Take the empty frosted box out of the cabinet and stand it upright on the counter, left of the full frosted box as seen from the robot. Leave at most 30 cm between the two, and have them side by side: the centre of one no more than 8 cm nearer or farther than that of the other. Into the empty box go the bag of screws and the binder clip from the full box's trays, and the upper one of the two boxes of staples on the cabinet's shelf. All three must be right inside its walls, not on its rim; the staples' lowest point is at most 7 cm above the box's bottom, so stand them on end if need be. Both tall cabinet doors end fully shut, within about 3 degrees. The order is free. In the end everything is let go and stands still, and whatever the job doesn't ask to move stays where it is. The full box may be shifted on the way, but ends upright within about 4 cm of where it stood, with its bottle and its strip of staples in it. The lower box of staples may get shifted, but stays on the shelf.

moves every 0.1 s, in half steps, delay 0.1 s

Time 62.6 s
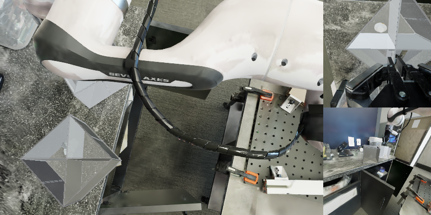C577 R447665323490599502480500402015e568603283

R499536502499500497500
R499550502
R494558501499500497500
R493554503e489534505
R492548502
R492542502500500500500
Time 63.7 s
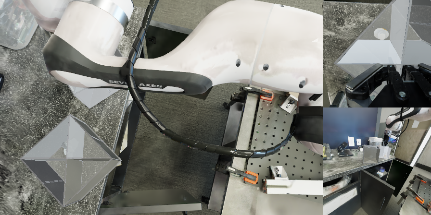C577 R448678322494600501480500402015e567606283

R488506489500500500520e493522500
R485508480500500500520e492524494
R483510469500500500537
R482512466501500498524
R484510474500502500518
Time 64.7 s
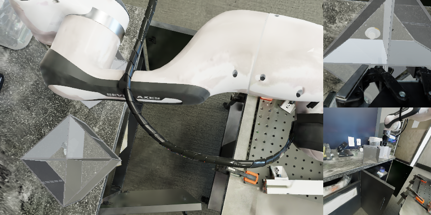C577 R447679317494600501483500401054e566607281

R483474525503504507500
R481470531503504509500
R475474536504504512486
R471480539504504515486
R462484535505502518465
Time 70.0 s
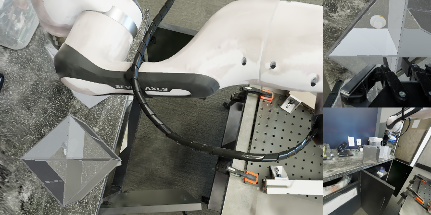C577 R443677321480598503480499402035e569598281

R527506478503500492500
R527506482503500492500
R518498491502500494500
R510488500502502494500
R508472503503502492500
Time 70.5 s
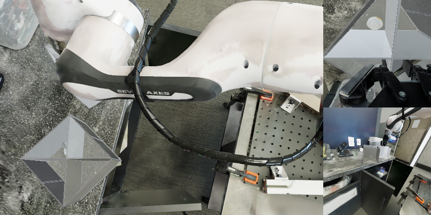C577 R444677319481598503481499402040e570596280

R505454506501502491500
R502430508501502491500
R497412515503502492500
R495412507503502492493
R497420498503504492493
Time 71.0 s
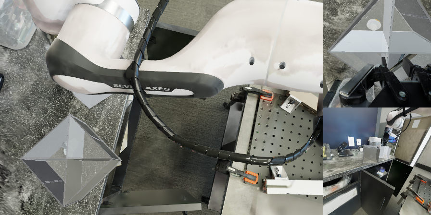C577 R445670318485599501482498402040e569598281

R496452488506504492483
R497478483506506492489
R496496481506506492490
R499498487506506495500
R499498494508506496500e493512493
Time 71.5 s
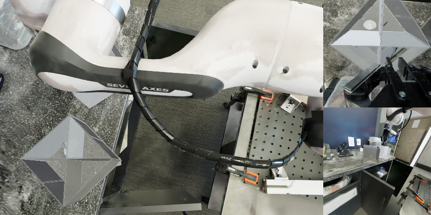C577 R444665315488599499483497401022e568602281

R503496502508506496500
R503496507507506497500
R503496507507506497500
R503500507507506497500
R500496507507506497500
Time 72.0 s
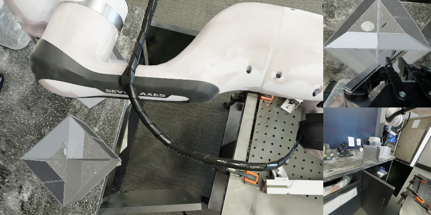C577 R444668314490599499483497401022e567604281

R500490507507506497500
R500486507508506498500
R500482507507506500500
R500480507507506500500
R500478507507506500500
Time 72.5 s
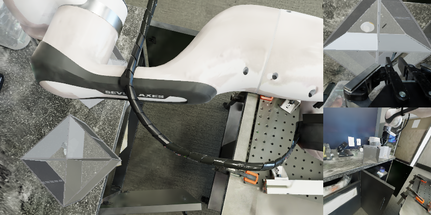C577 R444670314490600499483497401022e567605281

R502480504506506499500
R502482501
R504488498
R507494497
R507498500
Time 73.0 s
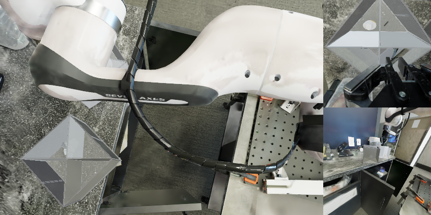C577 R444667315490599502480500402022e566605281

R506500499
R504502501
hold
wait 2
R505506496499500497500
R507512493
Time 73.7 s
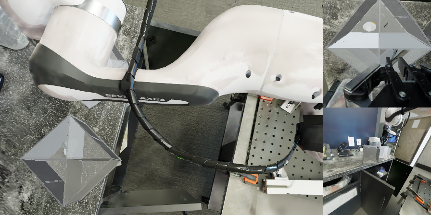C577 R444667315491600502480500402022e566605280

R510518490499500494500
R512522486499500494500
R508518488
R504514491
R502520494
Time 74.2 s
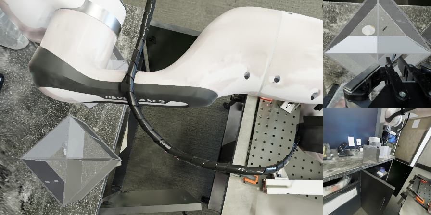C577 R446669313493600501480500402022e566605280

R502526497499500497500
R502534497
R499538497
R497534498
R494530498e496516499
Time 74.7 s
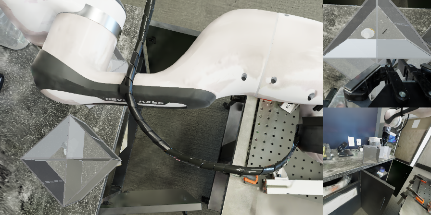C577 R447672313496600501480500402022e566605280

R493528500e496512499
R493528500e497506498
R494528498e499502497
R495522497e499502497
R495516497
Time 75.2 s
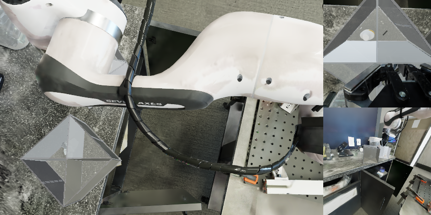C577 R447676313496600501480500402022e566605280

R493512500e497510501
R492510502e494518501
R490512500e493520503
R489516502e493520503
R489514502e493520503
R489514502
R489514502
R489512502
R489512502502500501478
R489512502502500501478e493520503
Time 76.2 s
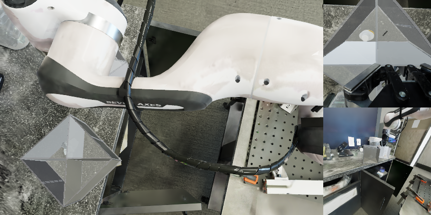C577 R447677313496600501480500402022e566605280

R491512503502500501479
R493512503500500500490
R496512502500500500490
R499512502498500499490
R502512501
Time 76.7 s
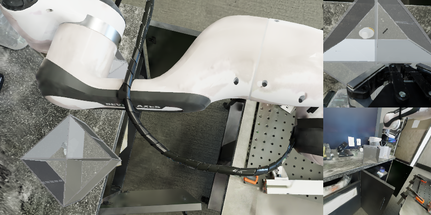C577 R446677313495600502480501402010e566607280

R502512501
R504512501
R504512501
R504512501
R506512499
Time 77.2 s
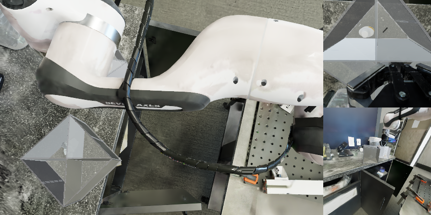C577 R445677313494600501480500402010e565608280

R506510499e500498500
R507510500
R507510500
R507510500
R507510500
R507510500
R504486501500500500490
R504462501
R504436501502500504490
R502410501501500506490e515454496
R505392496501502506490
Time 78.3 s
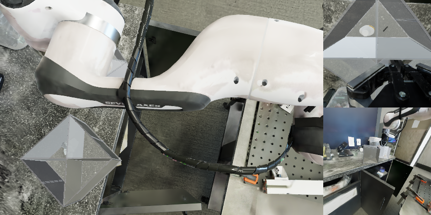C577 R445676313494600502480501402010e565608280

R507382493501502506490
R506400463499514504490
R502422436495526504490
R505450436497522501490
R505470421494526498490
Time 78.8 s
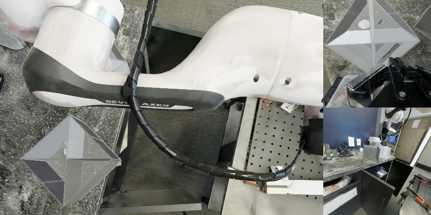C577 R442661311488599503475500403010e567603279

R509482416494532498490
R511482430494528498490
R510480425494532498490
R508476421494534501490
R508474435494530501490
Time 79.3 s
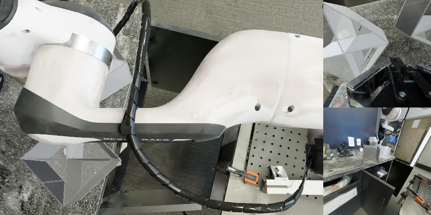C577 R440661295488599502456496410010e566601273

R506474427494532501490
R507476422493536503490
R506476434493532503490
R506482434494526501490
R509486441494522501490
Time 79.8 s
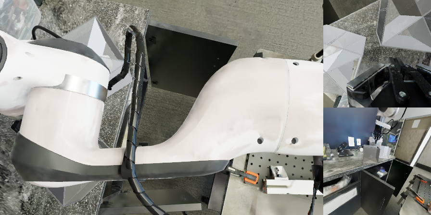C577 R437661281487599502439494421010e566600267

R507488447494518501490
R507490454496516499490
R510488468496512499490
R509490477496508499490
R508494481496504499490
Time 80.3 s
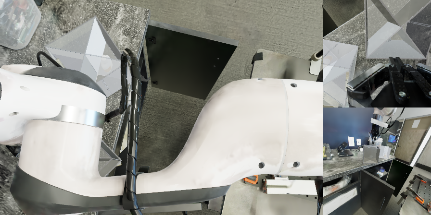C577 R437662272487599502431493428010e566600263

R508496481
R506496480
R506496477
R503494478496504499490
R503494478e503496492
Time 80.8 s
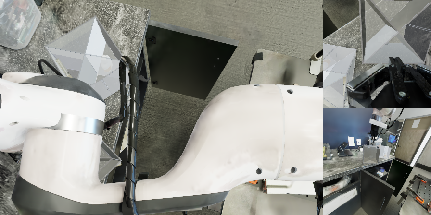C577 R437664269488599502431493428010e566601262

R502490482
R502486487
R501482491
R501480491
R501480491
R502482494
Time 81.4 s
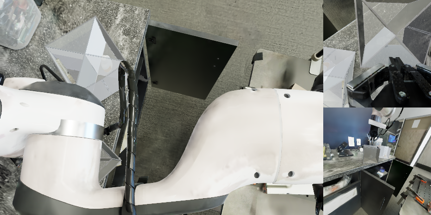C577 R437665267489599501430493429010e565601262

R502486497
R506490499
R506494502
R507496500
R507500500
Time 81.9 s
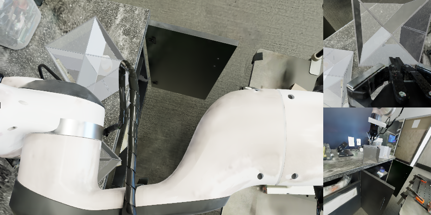C577 R436663267487599500429491430010e566601261

R507502500
R507504500
R506502502
R504502501
hold
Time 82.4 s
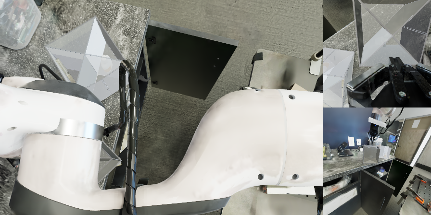C577 R437663267488599500429492430010e566600261

hold
hold
hold
hold
hold
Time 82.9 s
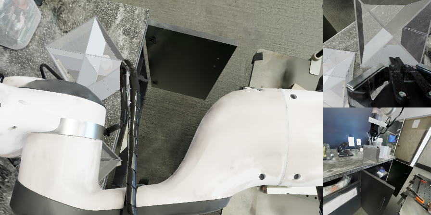C577 R437663267489599500429492430010e566600261

hold
R494514501
R490526500501498498490
R489536502e484540502
R487544501
R486546500
R484546502
R484542502502500501490
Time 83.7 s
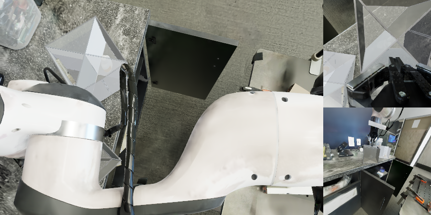C577 R438668267491600500429493430010e565601261

R487538501e489530502
R487532501
R484524502
R487522501
R487524501
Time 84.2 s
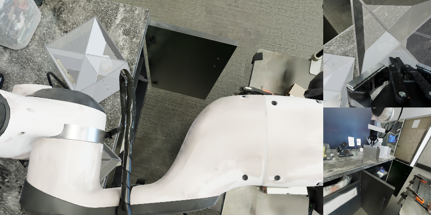C577 R438673267492600500429494430010e564603261

R487526501
R490526500
R488522499
R488516499e493520503
R489512498
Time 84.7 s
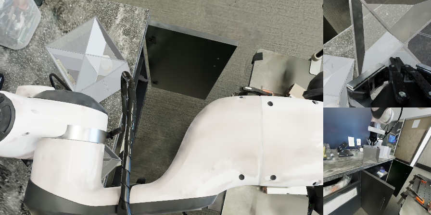C577 R438676267492600500429494430010e564604261

R488508499
R488508499e493520503
R488508499
R489508498
R491508499
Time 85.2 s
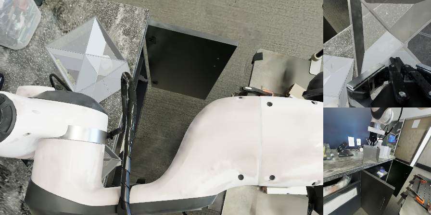C577 R438676267491600500429494430010e564604261

R493504500
R494500501
R496500502
R495500504
R497500505e495516504
R497500505
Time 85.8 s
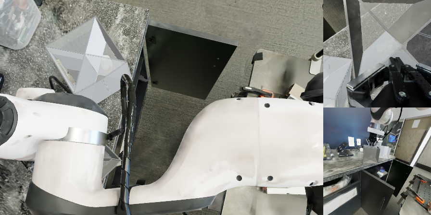C577 R437677266490600500429493430010e564604261

Re495512504
hold
hold
hold
R506500499
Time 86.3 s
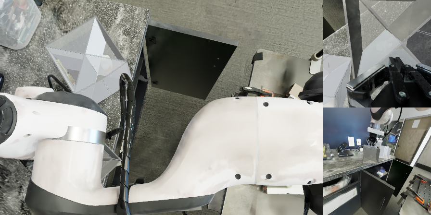C577 R436677267490599501429493430010e564606261

R506500499
R503500499e496512502
R500500500e493518503
R500500500499500497514e493518503
R498500499499500497510
R496500499500500500510
R496498499
R497498498
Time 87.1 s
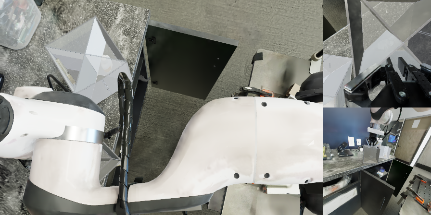C577 R437678267491600501429494429021e563607261

hold
hold
hold
hold
hold
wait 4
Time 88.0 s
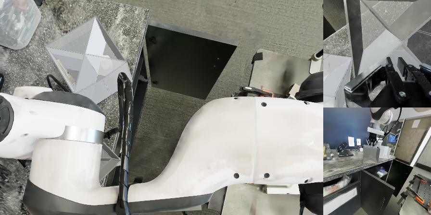C577 R436677267491600501430494429020e563607262

R501472498
R504446498
R506418499
R510400500500500500500e509472504
R534402511501494498500
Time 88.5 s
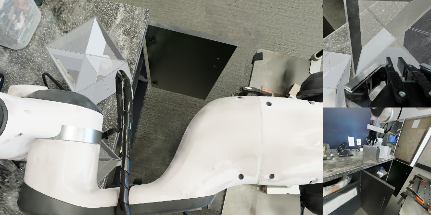C577 R435673266489599501430493429020e563607262

R557414522502486497500
R588444531505478496500
R611468532505472496500
R618486530505472496500
R633496525505470496504
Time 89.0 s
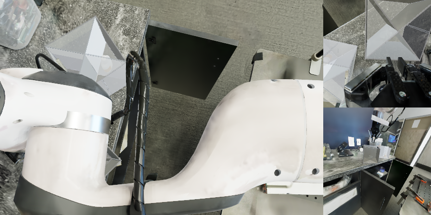C577 R440658270486599502435493424020e570592262

R638498524507468497500
R630500523507470497500
R633498525506468499500
R632496527507468500500
R622496527506470502500
